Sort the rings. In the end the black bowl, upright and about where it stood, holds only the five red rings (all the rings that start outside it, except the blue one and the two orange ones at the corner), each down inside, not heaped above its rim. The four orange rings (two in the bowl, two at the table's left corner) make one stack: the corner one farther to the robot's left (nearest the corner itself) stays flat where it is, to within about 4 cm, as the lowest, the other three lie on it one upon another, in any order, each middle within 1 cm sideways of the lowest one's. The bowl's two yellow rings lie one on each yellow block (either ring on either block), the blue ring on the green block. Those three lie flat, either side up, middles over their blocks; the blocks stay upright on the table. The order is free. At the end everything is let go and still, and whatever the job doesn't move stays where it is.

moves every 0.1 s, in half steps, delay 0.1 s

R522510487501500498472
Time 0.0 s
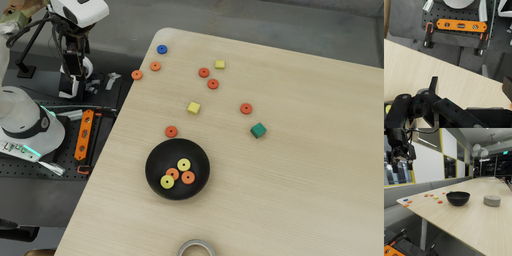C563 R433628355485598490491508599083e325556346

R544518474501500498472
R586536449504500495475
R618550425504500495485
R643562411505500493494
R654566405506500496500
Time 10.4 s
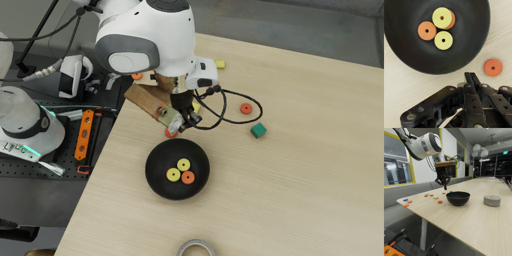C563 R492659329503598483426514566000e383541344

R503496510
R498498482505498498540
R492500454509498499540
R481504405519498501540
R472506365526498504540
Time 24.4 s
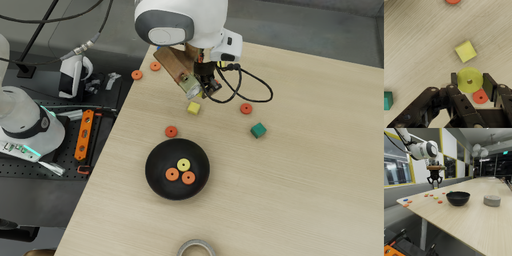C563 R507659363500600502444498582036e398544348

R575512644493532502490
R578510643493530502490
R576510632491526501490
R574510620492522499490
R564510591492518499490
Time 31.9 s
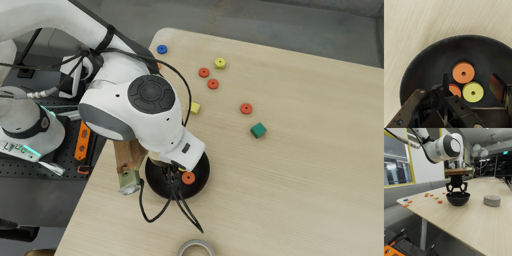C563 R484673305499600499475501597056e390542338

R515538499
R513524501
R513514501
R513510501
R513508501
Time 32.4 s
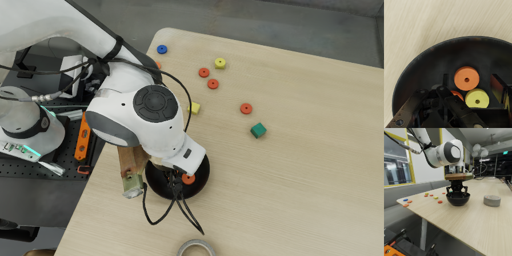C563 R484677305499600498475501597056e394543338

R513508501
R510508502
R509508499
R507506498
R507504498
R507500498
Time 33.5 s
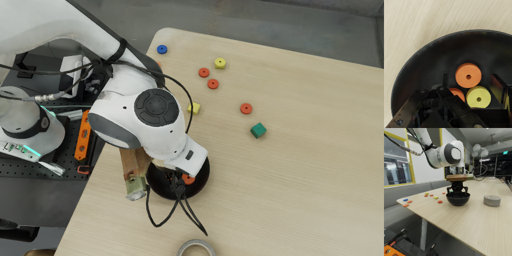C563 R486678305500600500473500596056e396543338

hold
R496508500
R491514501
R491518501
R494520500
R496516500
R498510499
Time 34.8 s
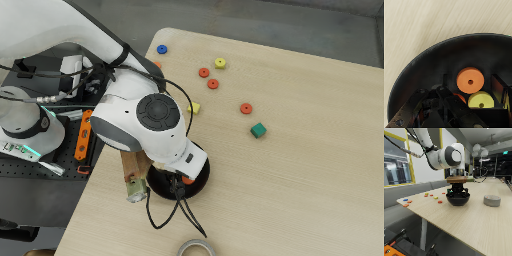C563 R485681304499600500474500596056e397544337

R495502502
R495500502
R497500503500500500460
R497498501500500500460
R499498502500500500460
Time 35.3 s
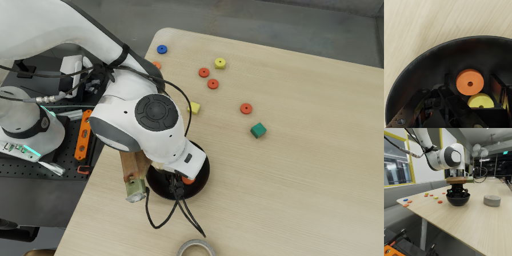C563 R485682304499600500473500596048e397544337

R499496502500500500460
R499498502500500500463
R499498502500500500463
R499472502500500500463
R499446502
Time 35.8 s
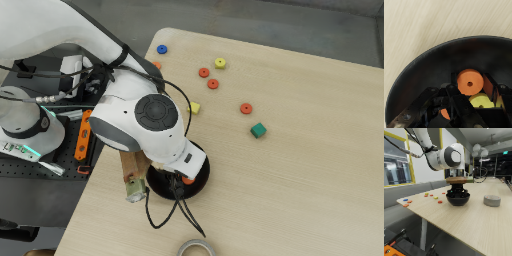C563 R485681304500600500473500596036e395543337

R497404507
R494368515
R489366541
R483378562
R471416603496502505490
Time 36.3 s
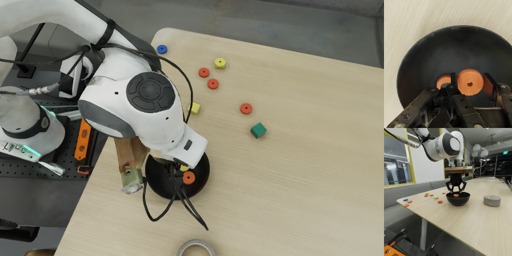C563 R486664309502600502472498596036e386541340

R466450635496502505490
R458482655493504506490
R453498662493504506490
R453504662493504506490
R454504658494504504490
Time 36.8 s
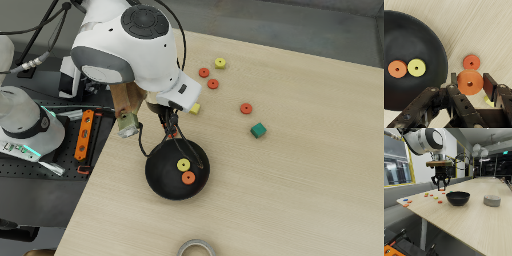C563 R482659336501600502471498596036e375540344

R459502658497506503490
R463502659497506501490
R466502662499506502490
R468504663500506500490
R469506664500508500490
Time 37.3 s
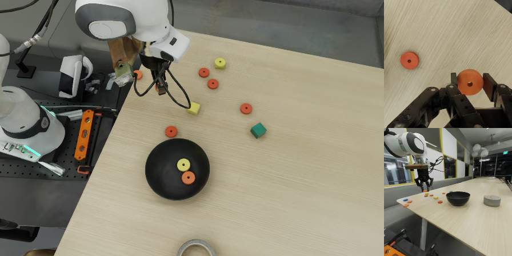C563 R475660370499600500471499596036e371540348

R474508663498508499490
R477510654499506502490
R484510648499506502490
R495508620501506503490
R503508598501506503490
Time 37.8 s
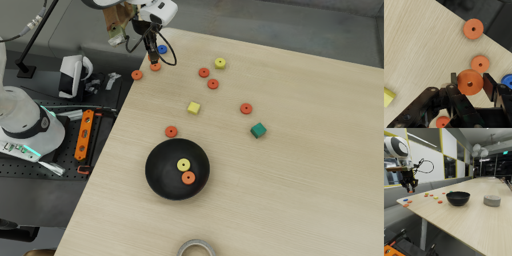C563 R468661398500600499471501596036e372540351

R509506561500506504490
R512504535500506504490
R514502520501506503490
R512502513499506502490
R510500512499506502490
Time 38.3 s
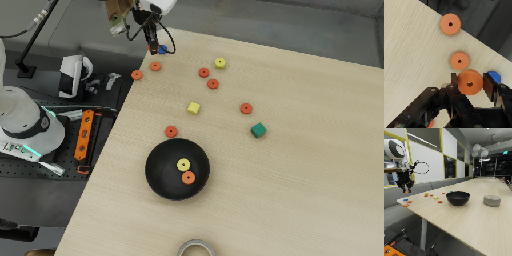C563 R467662404500600500471500596036e375540353

R511500511499506502490
R509500510
R506500507
hold
hold
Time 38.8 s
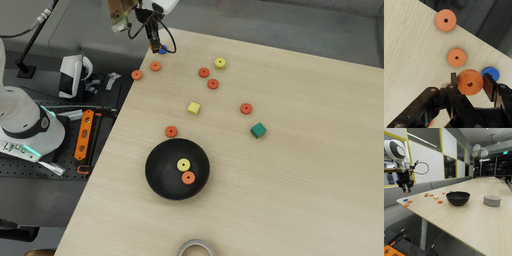C563 R469662406499600501474499597036e377540353

R498498495
R497498492
R498498493
R498498493
R500498496
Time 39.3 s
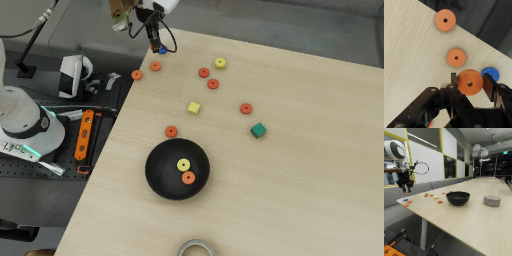C563 R469662406499600500474500596036e378540353

R499498497
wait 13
R490524488
R481546478
R479568477
R484580481
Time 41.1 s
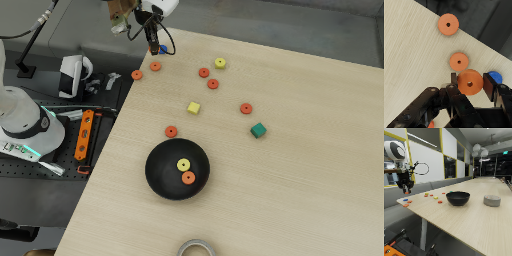C563 R467665404497600499474501597036e378540353

R494576489
R501570496
R507556503
R509546504
R511532504
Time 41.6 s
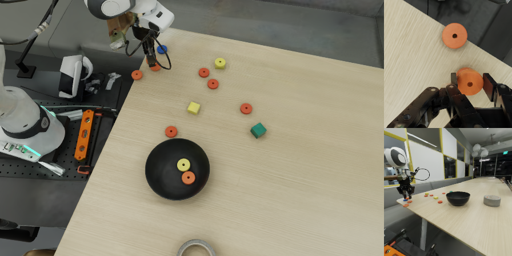C563 R464675402498600499473501596036e381541354

R511524504
R511518504
R510514502
R510514502
R510514502
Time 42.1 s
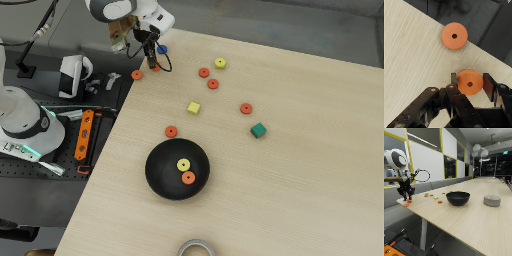C563 R465676402498600499473501596036e383541354

R508514501
R504510501
R502506501
hold
hold
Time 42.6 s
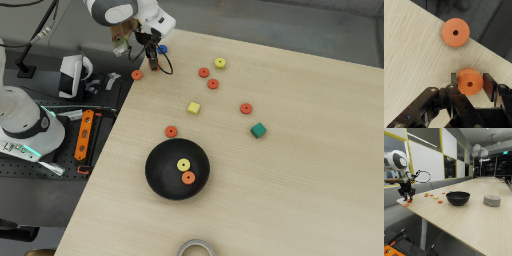C563 R466678402499600500474500596036e385541354

R499496502
R499496502
hold
hold
hold
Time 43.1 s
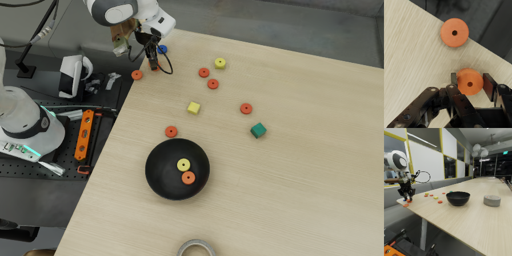C563 R466678402499600500473500596036e385541354

hold
hold
hold
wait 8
R498502499499500502529
R498502499499500502529
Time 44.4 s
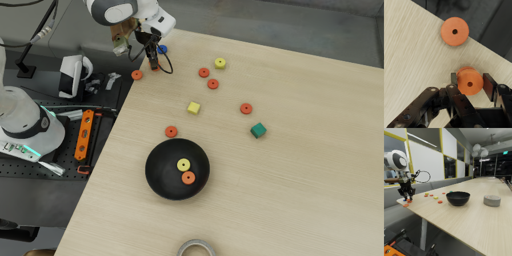C563 R466678402499600500474500596036e385541354

R498502499499500502529
R498502499499500502522
R494486498500504500513
R493470497500506500505
R472468483500528500518
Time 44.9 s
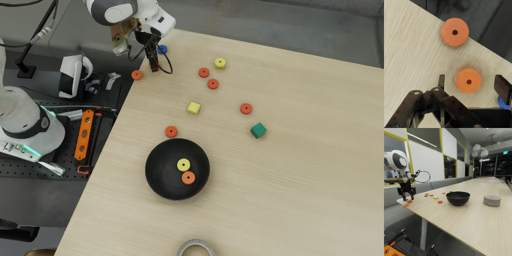C563 R466678402499600500474500597066e384541354

R451472471501548498518
R430484458503568499518
R412496449503578497512
R422512453503566497500
R438524461501550496500
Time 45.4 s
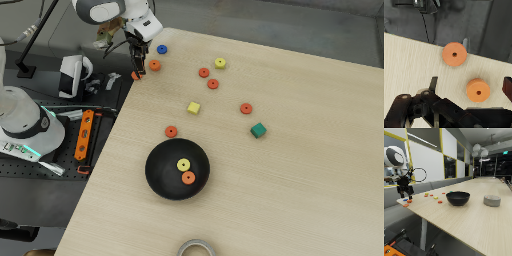C563 R456675396498600499511502599084e374540353

R464530478504530495500
R483536489504518495500
R494534498506510496500
R499530502505506498500
R500524506507504498500
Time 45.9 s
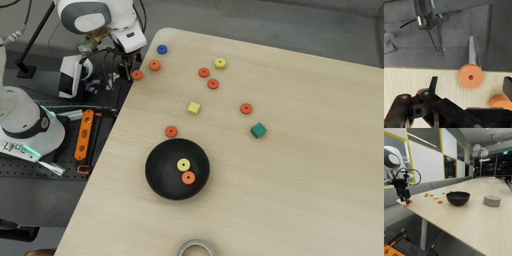C563 R452679392500600498522502597084e369540352

R501520509506504500500
R501516509504504500500
R501514509504504500500
R501512509505502498500
R503510510505502498500
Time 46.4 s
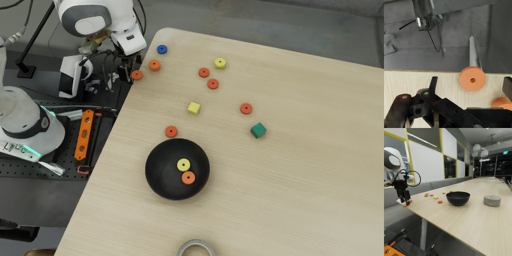C563 R451680392500600498523502597084e370540353

R500510506
R499508504
R499504502
hold
hold
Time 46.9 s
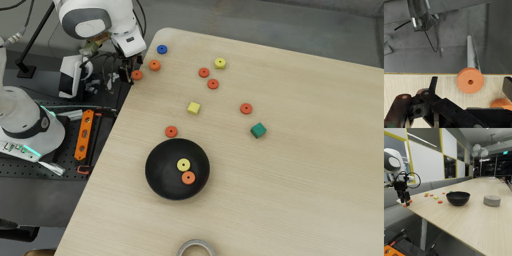C563 R452682393500600500525500597084e371540353

hold
hold
R500498500500498500460
R500498500500498500460
R500498500500498500460
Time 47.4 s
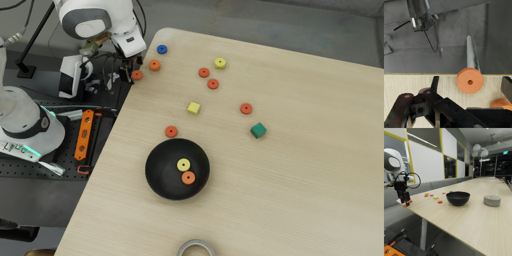C563 R452682393500600500524500597071e371540353

R500498500500498500460
R501498498500500500460
R501498498500500500460
R501498498500500500460
R501498498500500500463
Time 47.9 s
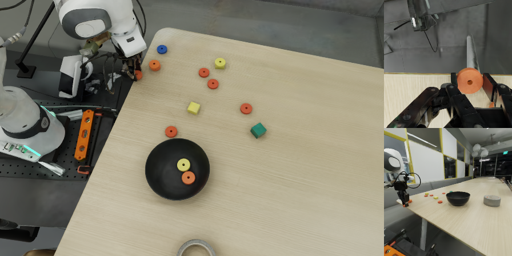C563 R452682393500600500524500597036e371540353

R501498498500500500463
R502476501500496500463
R504454501500494500490
R519444512500470500490
R533440521499448502490
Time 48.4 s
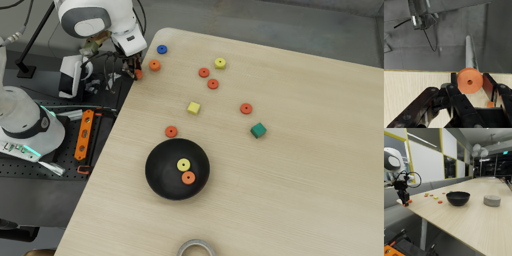C563 R452680393501600500521499598036e370540353

R548452531499426502490
R556466539499412504490
R562482539497412503490
R564496540494418504490
R552514531493442506490
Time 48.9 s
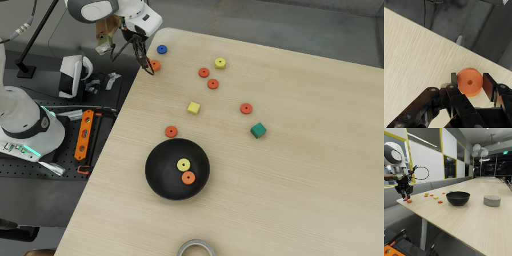C563 R462671399503600502470499595036e372540352

R538528523495462507490
R523534513495480507490
R516534508496488505490
R513524505495494502490
R514514503496496500490
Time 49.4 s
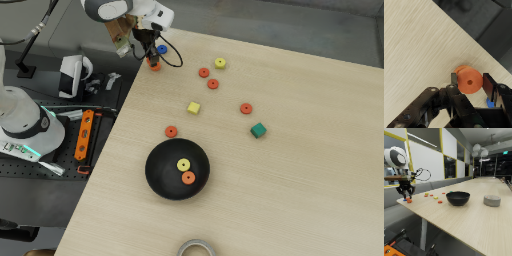C563 R465674402500600502456498590036e380541353

R514508503
R515506501
R515506501
R513506501
R512506502
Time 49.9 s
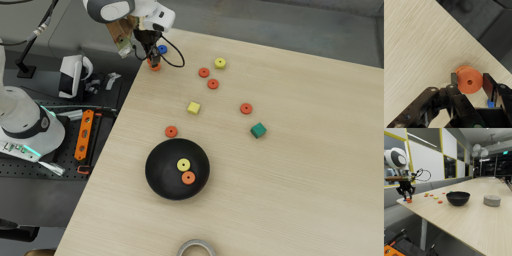C563 R466675402500600501455499589036e382541354

R507504505
R503504503
hold
hold
hold
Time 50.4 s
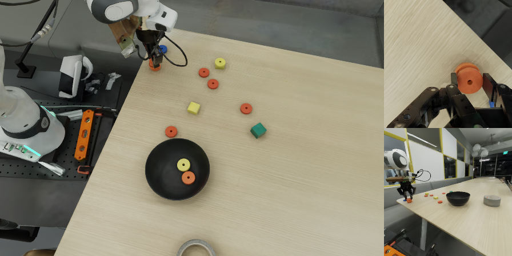C563 R467676403500600500455500589036e384541354

hold
hold
hold
hold
hold
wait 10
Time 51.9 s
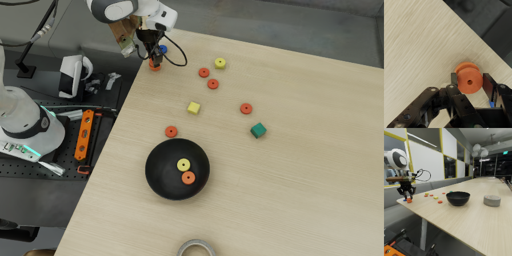C563 R467676403500600500455500589036e384541354

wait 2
R496500499500500500529
R498500499500498500529
R498500499500498500529
R500500500500498500522
R501476496500498500513
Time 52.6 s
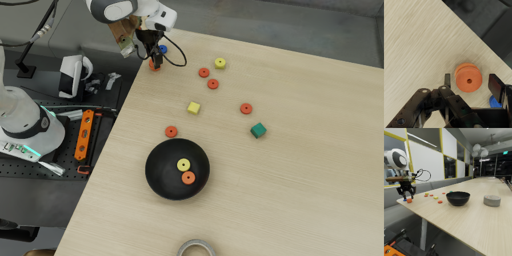C563 R467676402500600500455500589056e383541354

R502450494500498500505
R511430459503492499500
R519418428503484499500
R528422387507476498484
R533432358509468499484
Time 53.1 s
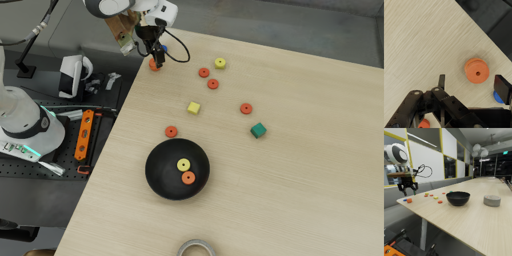C563 R470666394503600500450502587062e376540350

R533446341511460498487
R532454337511456498500
R534458339514450497500
R534460344514448497500
R537460347514446497500
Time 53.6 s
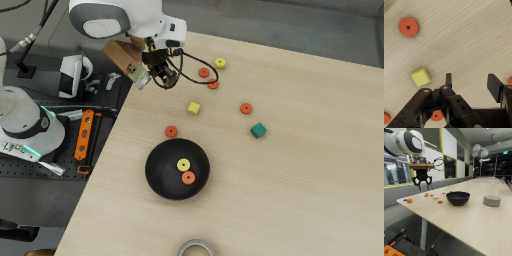C563 R478657365506600505431500572049e368540344

R543456349514446497500
R550454348515448495500
R555456345515450495500
R560472349512454496500
R563490353509458499500
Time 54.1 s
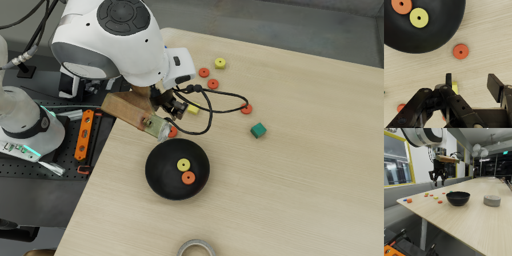C563 R483649333508599513412501547049e368540339

R559532379508466501500
R554568403507474503500
R546610436505482504500
R540638457502490505500
R538634474501494503500
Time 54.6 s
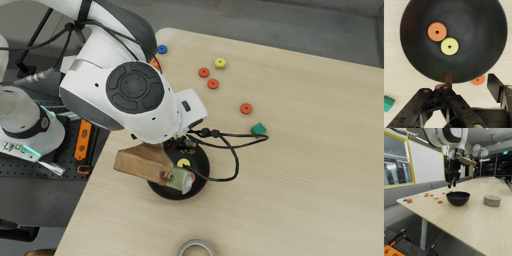C563 R488658314507598519405500531049e382541337

R532620482
R527592487
R523570490
R522548493
R521536495
